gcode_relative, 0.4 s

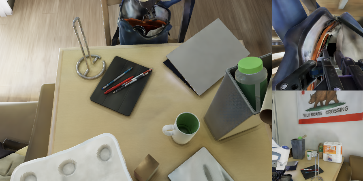R 408 79 70, -15 26 -95, 96 25 -9, 19. Camera 1281 112 974, -45 -6 -89, -14 99 0

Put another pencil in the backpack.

G91 G1 X20.6 Y1.2 Z33.3 A-9.7 B-6.6 C11.5 S18.8
